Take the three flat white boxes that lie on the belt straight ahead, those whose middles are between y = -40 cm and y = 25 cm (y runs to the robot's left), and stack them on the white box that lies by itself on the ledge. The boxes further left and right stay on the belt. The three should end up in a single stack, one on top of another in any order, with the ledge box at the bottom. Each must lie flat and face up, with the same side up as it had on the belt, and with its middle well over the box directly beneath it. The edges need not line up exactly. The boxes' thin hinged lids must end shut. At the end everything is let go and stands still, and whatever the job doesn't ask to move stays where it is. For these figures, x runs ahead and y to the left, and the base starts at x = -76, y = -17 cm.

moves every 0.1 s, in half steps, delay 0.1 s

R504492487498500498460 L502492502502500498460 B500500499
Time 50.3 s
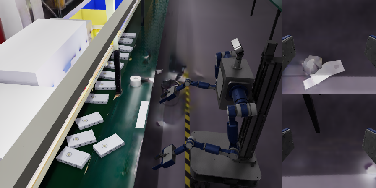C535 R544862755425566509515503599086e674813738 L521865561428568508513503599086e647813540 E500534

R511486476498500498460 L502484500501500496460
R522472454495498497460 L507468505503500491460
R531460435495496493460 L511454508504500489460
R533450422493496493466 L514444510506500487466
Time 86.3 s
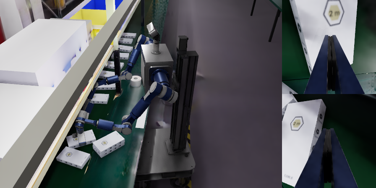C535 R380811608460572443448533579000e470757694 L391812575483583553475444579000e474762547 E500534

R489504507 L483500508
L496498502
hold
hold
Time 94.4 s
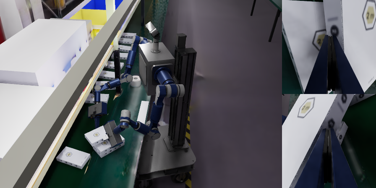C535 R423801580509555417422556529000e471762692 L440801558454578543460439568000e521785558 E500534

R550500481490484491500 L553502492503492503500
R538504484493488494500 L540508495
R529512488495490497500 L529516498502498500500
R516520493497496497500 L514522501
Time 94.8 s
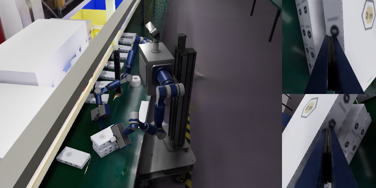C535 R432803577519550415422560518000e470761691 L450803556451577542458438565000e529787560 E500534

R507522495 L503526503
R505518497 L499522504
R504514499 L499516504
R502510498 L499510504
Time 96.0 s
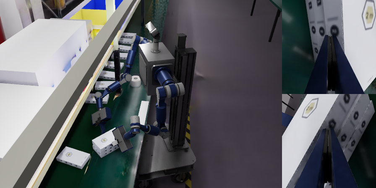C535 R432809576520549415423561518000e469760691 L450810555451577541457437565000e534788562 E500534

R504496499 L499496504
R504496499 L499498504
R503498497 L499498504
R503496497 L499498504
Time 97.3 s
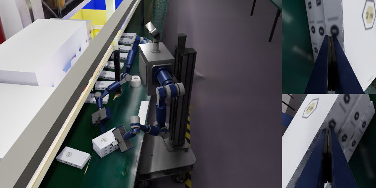C535 R432810577520549415423562517000e469760692 L450809555451576542458437565000e534788562 E500534

R487500511 L506500491
R486492515 L511492486
R486484517 L514484483
R489466514 L511466486
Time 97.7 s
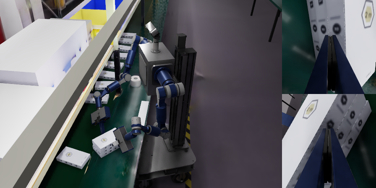C535 R430808579521548415423562517000e468761692 L453808554451576543459436565000e533787560 E500534

R492448508 L506448491
R485450519504504501500 L498446500498502502500
R478454534506508501500 L492450506498504502500
R469478554510514502500 L481470518498510502500
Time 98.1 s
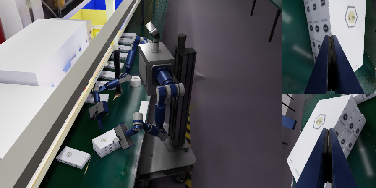C535 R427797584518550415424562521000e469763694 L453797553451576543459437566000e529786556 E500534

R460500569514518503500 L473488527496512501500
R454508582517522506500 L470496534496512501500
R452512592519526504500 L467498538496514501500
R453514596518526504500 L464498539496516501500
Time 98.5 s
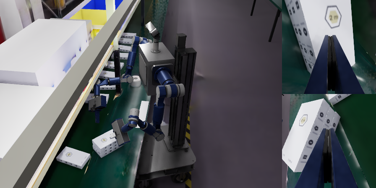C535 R417798601503561421428556541000e473770700 L447796560455577546467439572000e523785555 E500534

R457514599517526506500 L462500541496516501500
R461514600519526506500 L462502539497516503500
R461512600519526506500 L462502539497516503500
R464514603519528508500 L462504541498516502500e469490509
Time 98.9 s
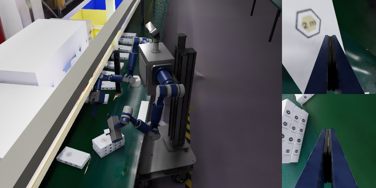C535 R408801622485571431436546561000e477776708 L439797569460577549477440577000e517784556 E500534

R468514602519528508500 L462504541498514502500
R472512604519526508500 L462506541497514503500
R472512604519526508500 L462506541497516503500
R476514605519528508500 L460508540500516502500
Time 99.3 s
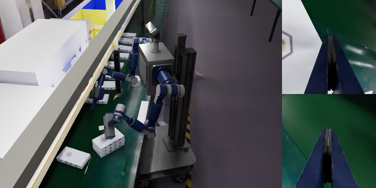C535 R401804645467578446448533579000e481780714 L431798578465578552488441580000e510781557 E500534

R480512606519528508500 L460508542500516502500
R484514605519528508500 L460506542497516503500
R486514606521528509500 L460508542497514503500
R489514608521528507500 L459510544499514504500
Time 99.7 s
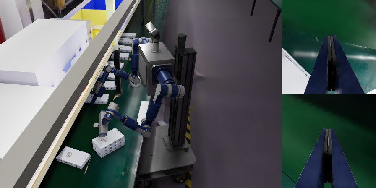C535 R397807668452582467465517592000e486783720 L422800587469578555498442581000e504778558 E500534

R494512607521528507500 L459510544499516504500
R496512606521528505500 L459508544498516502500
R498510606519528504500 L457508544498516502500
R502508605519528504500 L457510544500516502500
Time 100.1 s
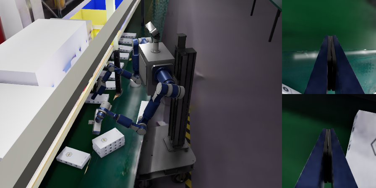C535 R396809691444583490485502599000e491785725 L413803596475578557509443582000e496774559 E500534

R507510604520530503500 L459508546499514504500
R509508605520530501500 L458508548497514503500
R511506605521528499500 L458508548498516502500
R513506595518526500500 L459506544497514503500
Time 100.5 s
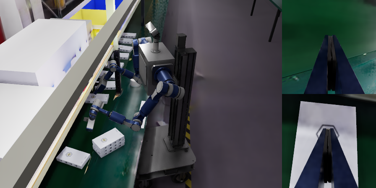C535 R397811714444582516508486599000e494786728 L404806606480579559520445581000e488767561 E500534

R515506588518524500500 L462506539497514503500
R512504562515518499500 L473504529498510502500
R507502541509512498500 L481500520500506500500
R504500517 L492498508
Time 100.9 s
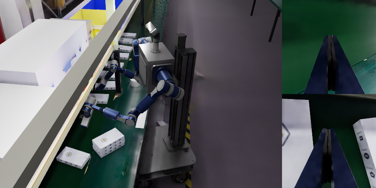C535 R400812728448579532521476595000e495787729 L398807613484579559527446580000e481761563 E500534

R501498504
hold
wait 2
R500512498
R500524498
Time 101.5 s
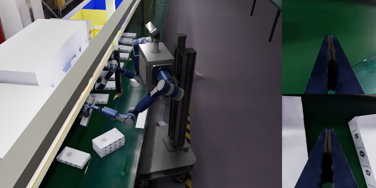C535 R400813729448579532522476594000e496787730 L398807614484579559527446580000e480760564 E500534

R503536497
R505544497
R505538495
R504530493498500500500
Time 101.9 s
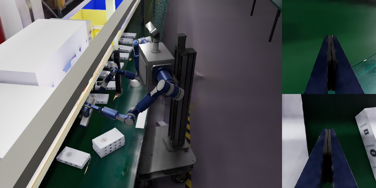C535 R401821728449579533522476594000e499787731 L398807614484579559527446580000e480760563 E500534

R500518484494498501500
R499506475494496501500
R499500467492496500500
R501500461489494502500
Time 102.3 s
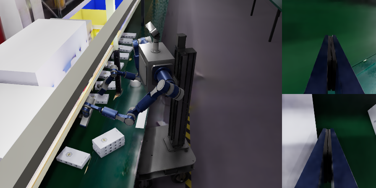C535 R401824724448581528521480596000e501787731 L398807614484579559527446580000e480760564 E500534

R500500453485492501500
R499500449485490501500
R498500438483490502500
R499502432479488501500 L500500500
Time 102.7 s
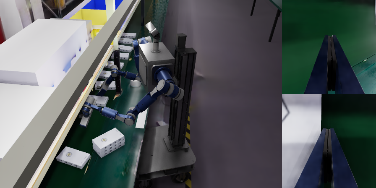C535 R400824713445582515514491599000e501787730 L398807614484579559527446579000e480760564 E500534

R499500430479488501500 L500500502
R500500428479488501500 L499502504
R498500428479486503500 L501502504
R499500430479486503500 L501502504
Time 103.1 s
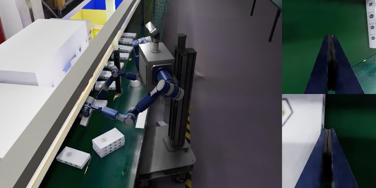C535 R400824697443582496505508600000e502787730 L398807614484579559527446579000e480760564 E500534

R499502430479488501500 L499502504
R499502430479488501500 L499502506
R499500430479486501500 L500502508
R499500430479486503500 L501502506
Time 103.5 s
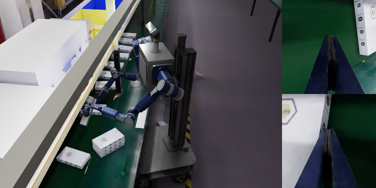C535 R400824682443579478495523597000e503787730 L398807616484579560528445579000e480760564 E500534

R500500428479486503500 L501504506
R499498430479486501500 L498504508
R499500432479488501500 L498502508
R499502432479488503500e498500502 L499502506500498500500
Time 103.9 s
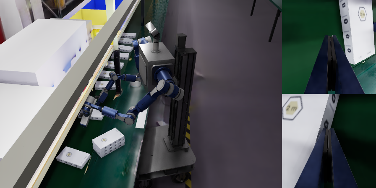C535 R399824666445573460485538591000e502787732 L398808617484579560528445579000e480760565 E500534

R500500445483490502500 L501502504
R499498461487492501500 L501504504
R500494482494496501500 L501504506
R500490498 L498502508
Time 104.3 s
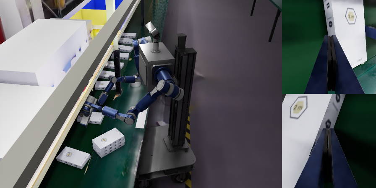C535 R399824658447569450480546586000e501787732 L398808618484579560527445579000e480760566 E500534

R504478511 L499506514
R504466517 L499510520
R503460513500498502500 L499510524
R505458507 L499510524
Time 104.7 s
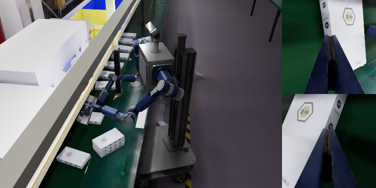C535 R401818660447568450479547586000e501788733 L397810622483579560527445579000e480760568 E500534

R503464503 L498508518
R504472499500498500500 L499506512500498500500
R502486498 L500502508
R500496500
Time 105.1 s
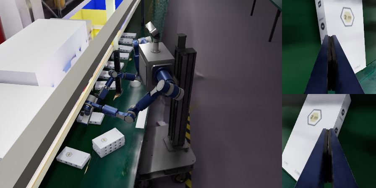C535 R401812660447568449477546586000e499788733 L397812625483579560526445579000e480760569 E500534

hold
hold
R494504499500504500500 L489506504500504500500
R490508498500508500500 L478510507500508500500
R493522496498506500500 L482522508500506500500
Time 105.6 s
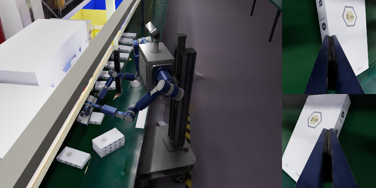C535 R400813660445568451480546586000e500787732 L395814625485579559529446579000e478758570 E500534

R495536495498504500500 L486532507500504502500
R498540498 L495536505
R500538498 L502536502
R500532498 L501530504
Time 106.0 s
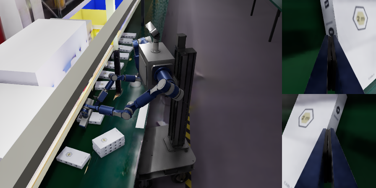C535 R399821660445568451482547586000e502787732 L394821626486579560530446579000e475754571 E500534

R499524496 L501524504
R498512489 L500512510
R499504485 L501502515
R499498487 L503498515
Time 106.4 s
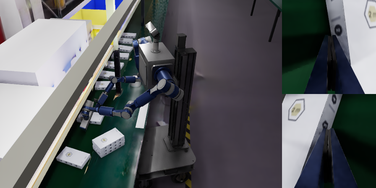C535 R399825658445568451482547586000e502787732 L394825628486579560530446578000e475753571 E500534

R498496491 L503498513
R500496492 L503498513
R500494490 L503496515
R500490490 L503492513
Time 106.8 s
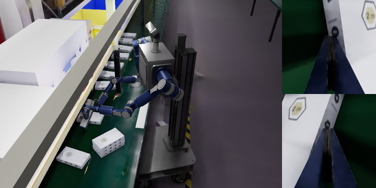C535 R398825658445569453482546587000e502787730 L394825628485580558530448580000e476753572 E500534

R502488492 L504490511
R502482492 L504484511
R502478492 L502478509
R502462492 L502464509
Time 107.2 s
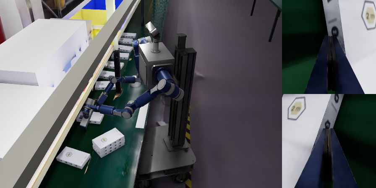C535 R398823657445569453483545588000e501787729 L393822628484580557530449580000e476754572 E500534

R504450493 L504450509
R502454492 L504456509
R502460492 L504464509
R502476492 L502478509
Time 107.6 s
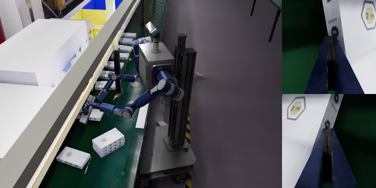C535 R398815658445569454483545588000e500786727 L394814628485580558530448580000e476754572 E500534

R502488492 L502490509
R502494492 L504496507
R502496492 L504496509
R504496493 L504496509
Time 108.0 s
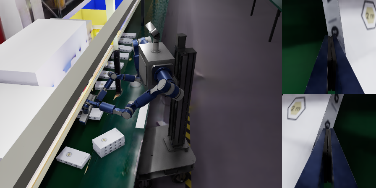C535 R398814657445569454483545588000e499786726 L394813628484580558530448580000e476754572 E500534

R502494492 L502496509
R502494492 L502496509
R502494492 L504496509
R502494492 L504496509
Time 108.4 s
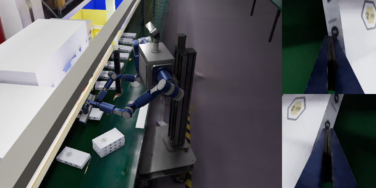C535 R398814657445569454483545588000e499786726 L394813628484580557530448580000e476754572 E500534

R504494493 L502496509
R504496493 L502496509
R502496492 L504496509
R502494492 L504496509
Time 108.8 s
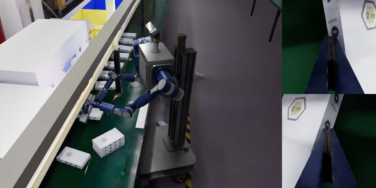C535 R398814657445569454483545588000e499786726 L394813628485580557530448580000e476754572 E500534

R502494492 L502496509
R502494492 L502496509
R502494492 L502496509
R502494492 L504496509
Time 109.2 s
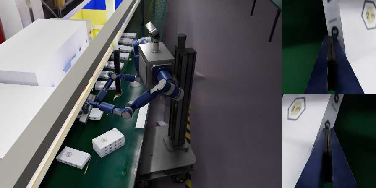C535 R398814657445569454483545588000e499786726 L394814628485580557530448580000e477755572 E500534

R507490485498496500500 L510490500502498499500
R509486478498494500500 L514486493504496499500
R514478466498490502500 L523482481506494499500
R518472457498486502500 L530476470507490497500
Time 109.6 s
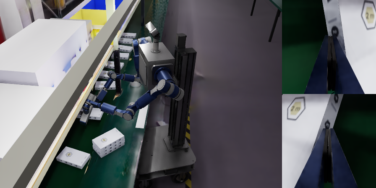C535 R400812654446569452480545587000e498786725 L396811625483580558528447580000e480759571 E500534

R525466446496482499500 L540470458507486497500
R529460437496478499500 L545464449509484498500
R529458435496478501500 L547468447509484498500
R527458434496478501500 L547466447508484500500
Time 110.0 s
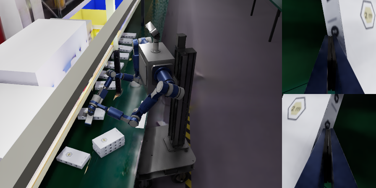C535 R404804643453568444468547583000e493785722 L405804614477577559518444581000e489769567 E500534

R530462433496478499500 L547470445508484500500
R530466431496478499500 L548472443508484500500
R530472431496478499500 L547478445508484500500
R533476429496476501500 L548484443510482500500
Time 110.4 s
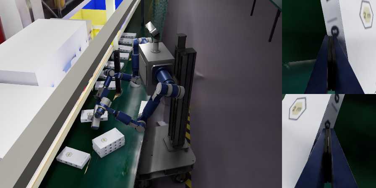C535 R410798629463567436456548576000e488782717 L415798601468574559507440579000e500776564 E500534

R533482426496476501500 L550488442510482500500
R533488428496476499500 L552492444508482500500
R533490428497476497500 L550496444508482502500
R533490426496476499500 L550498444510482502500
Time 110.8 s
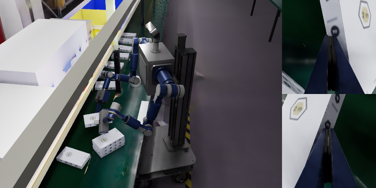C535 R416796615475566429444550566000e482779712 L425796587459570558497435576000e511782562 E500534

R536490424496476499500 L550496442510482502500
R536490424496476499500 L548496441508482502500
R536490422496476499500 L550498442507482504500
R534490424497476497500 L549498446507482504500
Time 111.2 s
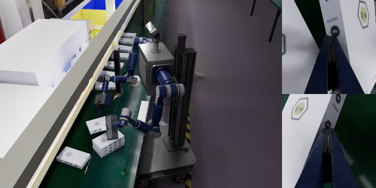C535 R423795599488565425433550554000e477773705 L436796573449567555487431572000e523786561 E500534

R536490424497476497500 L549496446507482504500
R536488422496478499500 L547496445507482504500
R532490433496480499500 L541496454507486504500
R528490441497482497500 L536496461507488504500
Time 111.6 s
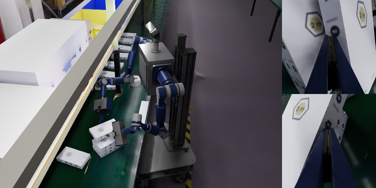C535 R429795584501564423425551542000e472766697 L446796560441563550479428566000e534787561 E500534

R520496457498488498500 L524504475505490503500
R518504467498492498500 L517510481503494503500
R511514480 L510518494
R506522491 L502524502
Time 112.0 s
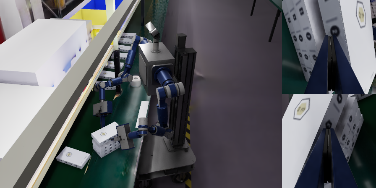C535 R432797577507564423422551536000e470762693 L450798555437561547476426563000e540788562 E500534

R505518495 L499520506
R507512495 L499512506
R505510497 L499510506
R505508497 L499508506
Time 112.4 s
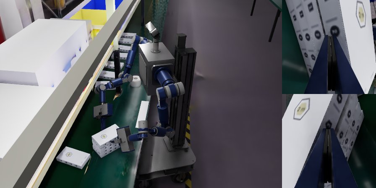C535 R432801577506564423422551536000e470762693 L450802555437561547476426563000e542788564 E500534

R505500497 L499502506
R505496497 L499496506
R505496495 L499496506
R505496497 L501496506
R505496497 L499496506
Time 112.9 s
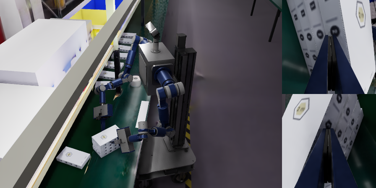C535 R432802577507564423422552536000e470762693 L450803555437561547476426563000e543788564 E500534

R505494497 L499496506
R505494497 L499496506
R505496497 L499496506
R507496497 L499496506
R505494495 L499496506
R505496495 L499496506
R505496497 L499496506
R505494497 L499496506
R502496500 L501498504
R499498504 L502498500
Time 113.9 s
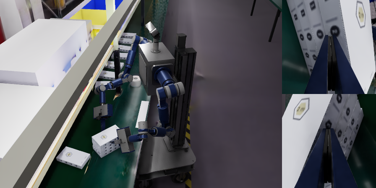C535 R432802577507564423422552536000e470762693 L450803555437561548476426563000e543788564 E500534

R495500505 L505498497
R492502508 L505500495
R487498513 L510498490
R484494517 L514494483
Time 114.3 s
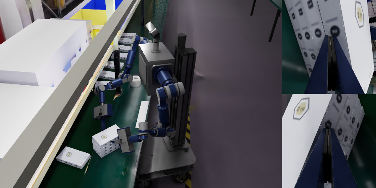C535 R432802578509563423423554535000e470763694 L451802555436559549478425562000e543788563 E500534

R483490521 L517488479
R482484523 L517484479
R483484521 L517484481
R486486517 L514486483
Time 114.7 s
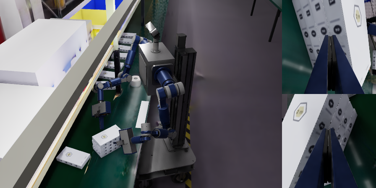C535 R428799583508563423423553535000e468763696 L455800550437559550478425562000e545787560 E500534

R492494508 L506492491
hold
hold
hold
